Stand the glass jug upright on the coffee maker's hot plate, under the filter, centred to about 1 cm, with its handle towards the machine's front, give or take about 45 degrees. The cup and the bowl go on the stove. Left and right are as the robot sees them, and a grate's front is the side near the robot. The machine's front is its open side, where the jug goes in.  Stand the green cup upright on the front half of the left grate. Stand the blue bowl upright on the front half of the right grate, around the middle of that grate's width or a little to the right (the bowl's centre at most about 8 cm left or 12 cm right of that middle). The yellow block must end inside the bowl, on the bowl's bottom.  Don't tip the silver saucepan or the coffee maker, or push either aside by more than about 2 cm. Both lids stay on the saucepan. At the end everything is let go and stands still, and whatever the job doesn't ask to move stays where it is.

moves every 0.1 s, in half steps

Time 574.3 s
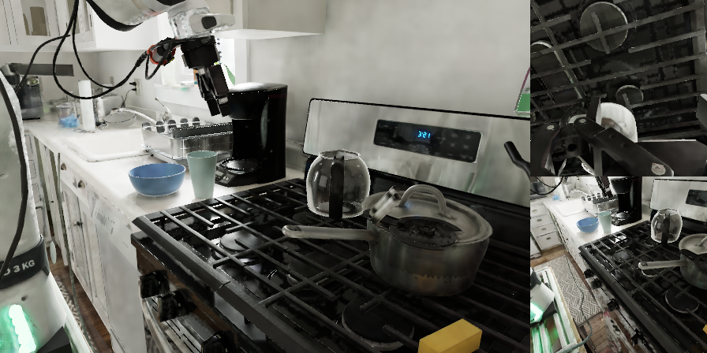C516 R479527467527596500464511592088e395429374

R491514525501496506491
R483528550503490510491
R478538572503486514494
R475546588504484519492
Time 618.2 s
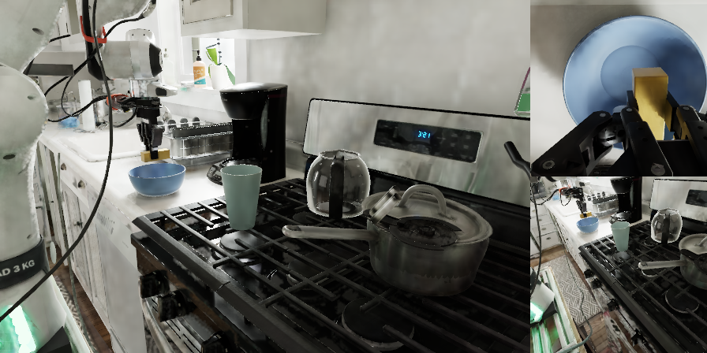C516 R417565534501600501437500578028e431449425

R500502504
hold
hold
hold
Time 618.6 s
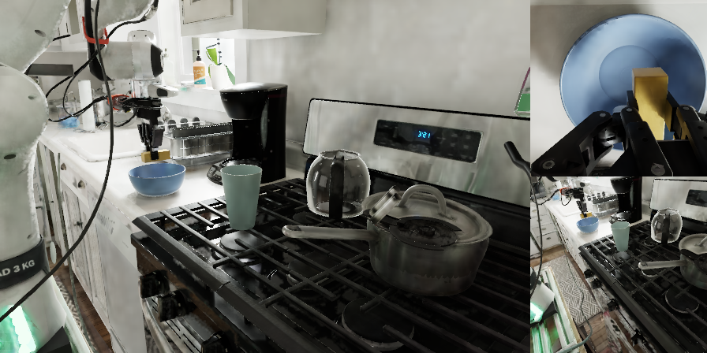C516 R417565535500600500438500578028e431450426

R500498496
R500498496
R500498496
R500498496
R500498496
R500498496
R500498496
R500498496
R500498496
R500498496
R500498496
R500498496
R500498496
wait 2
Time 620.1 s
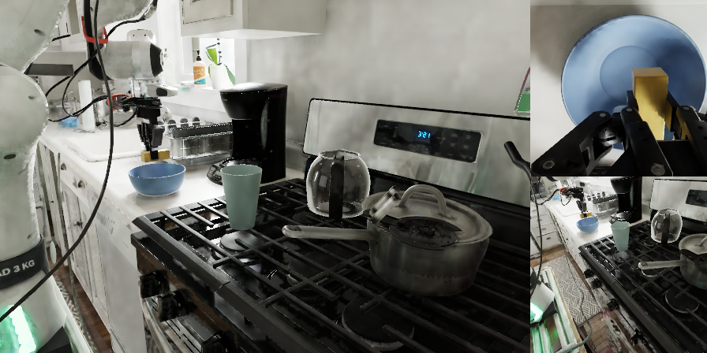C516 R417565534501600500437501578028e431450426

hold
hold
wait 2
R502530496
R505560490
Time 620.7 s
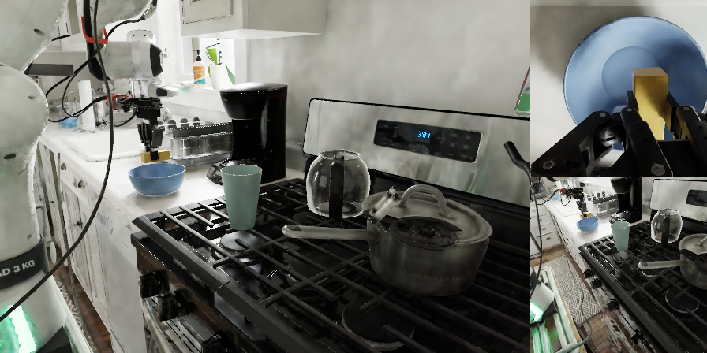C516 R417566533501600499437501578028e431450426

R507582489
R504576498
R499574508
R496566516
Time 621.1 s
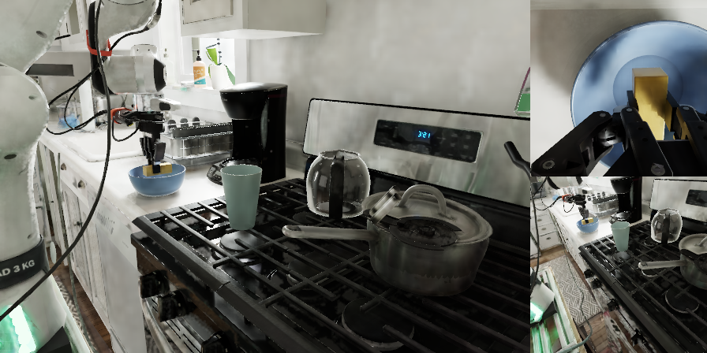C516 R419575530500600497438502578028e432452427

R494560519
R492554521
R492548521
R494540521506502499490
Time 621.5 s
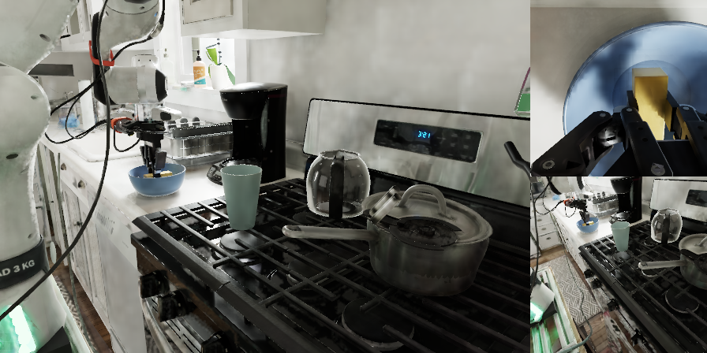C516 R419582530500600497437502577028e433455429

R494536521506502499490
R494534521506504499490
R494534519506504499490
R494534519
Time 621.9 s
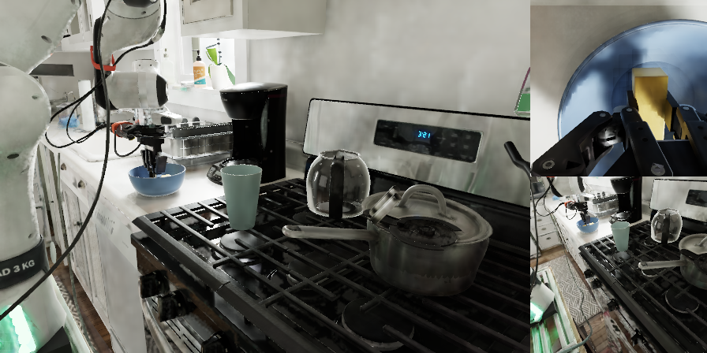C516 R419584530500600498437501578028e433456430

R494532519
R492528519
R492522519
R492518519
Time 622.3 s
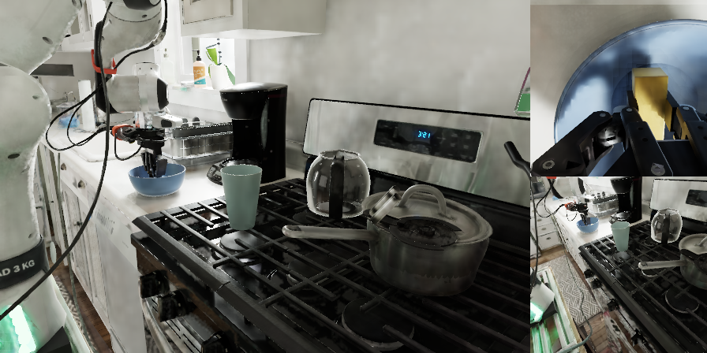C516 R419586530499600498437501578028e434457431

R494516519
R494516519
R494514517
R495510514
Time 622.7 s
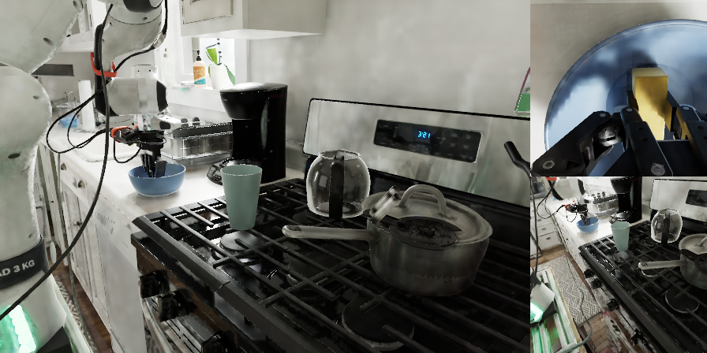C516 R418588531500600500438500578028e434458432

R499506510
R501500508
hold
hold
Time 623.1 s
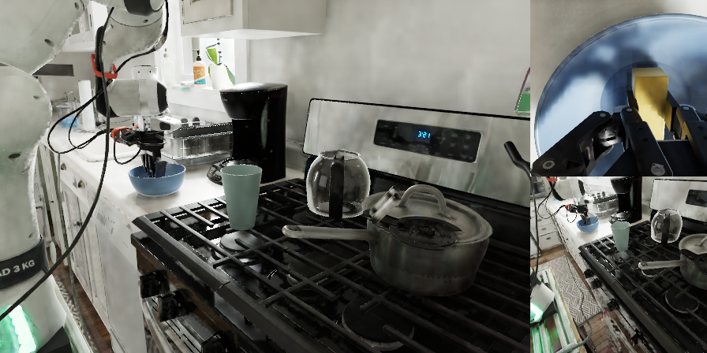C516 R418588533500600501438500578028e434459433

hold
hold
hold
R500500496498498500514
R500500496498498500513
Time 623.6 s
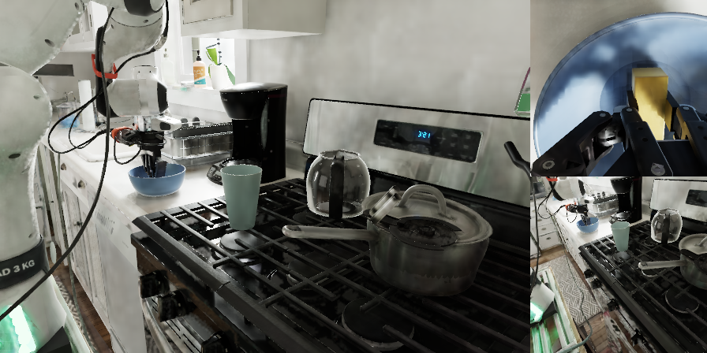C516 R418588533500600501438500578031e434459433

R500500496498498500513
R500500496498498500505
hold
hold
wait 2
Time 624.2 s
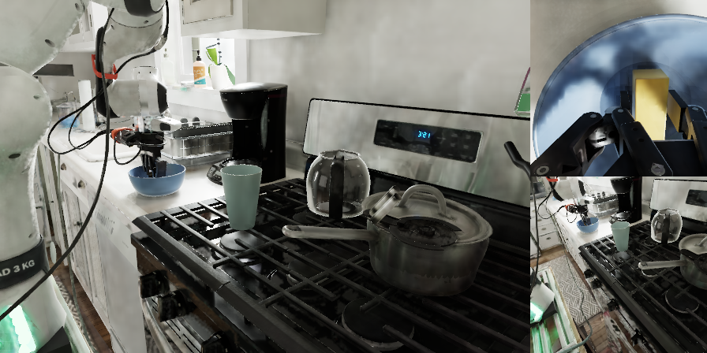C516 R418589532500600500438500578040e434459433

hold
hold
hold
R500458500
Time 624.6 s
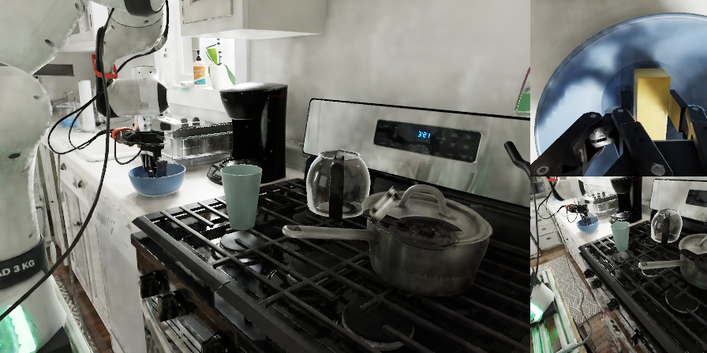C516 R418588532500600500437500578040e434459433

R498420500
R507388489502502502500
R515368475505502507500
R536396447509502509500
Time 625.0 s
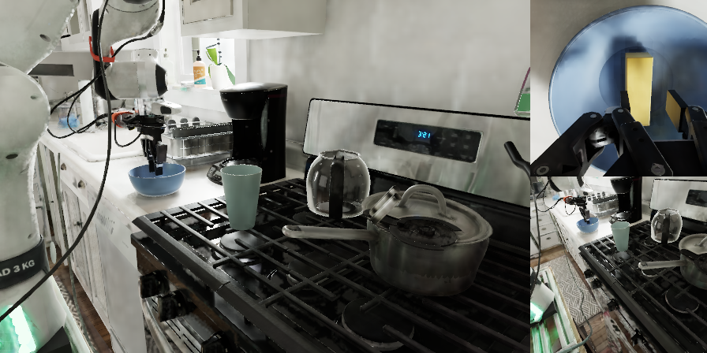C516 R419575534499600502437498578040e433453428

R550434427511502511500
R553470415511502511500
R535490433511502509500
R526500444511502507500
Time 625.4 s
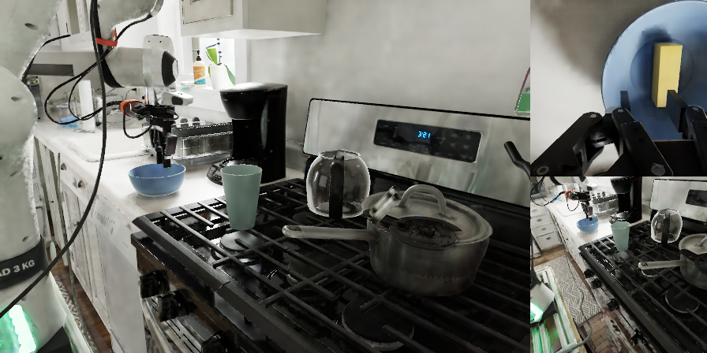C516 R428569526495600505438493578040e435446418

R517500453511500507500
R514498459511500507500
R516494463511502507500
R515492469512502505500
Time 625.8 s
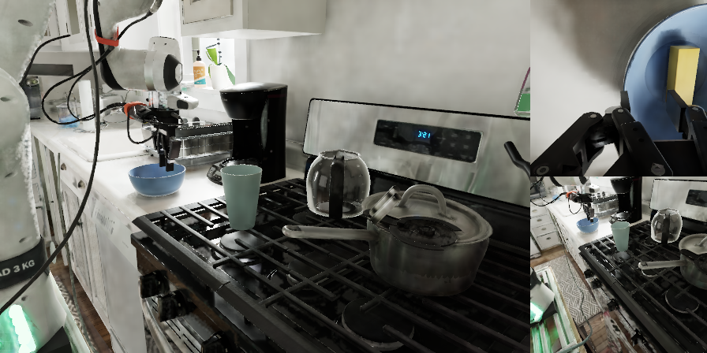C516 R431570521492599507437490577040e435444414

R513492473512502505500
R509492475510502505500
R508494477510504503500
R510494477510504503500
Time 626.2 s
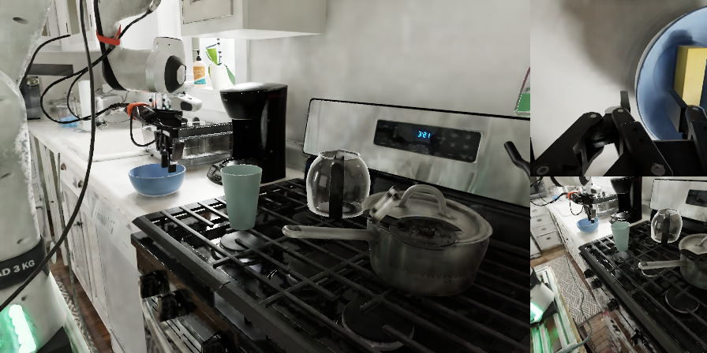C516 R433570519490599509437487577040e436442412

R508492481510504503500
R504492484508502503500
R501490488508502501500
R499492492508504501500
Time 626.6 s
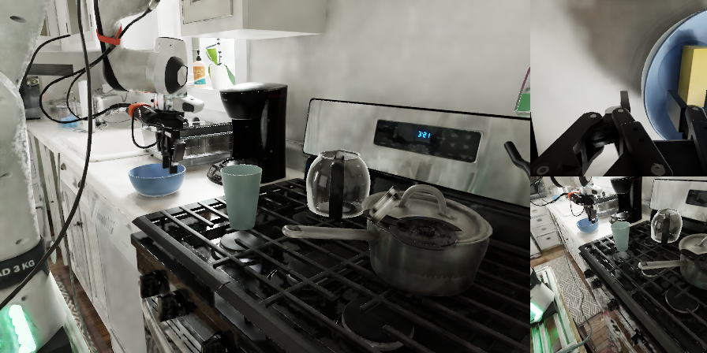C516 R434570517490599510437486577040e436441411

R499492494508504501500
R499492494506504501500
R501492494
R501494494
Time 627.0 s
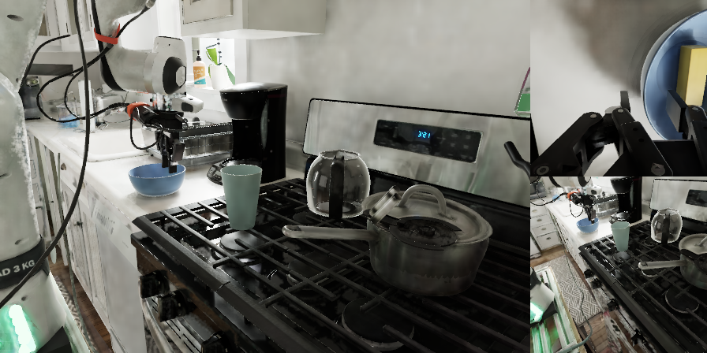C516 R434569517489599512438484577040e435441410

R500496498
hold
hold
hold
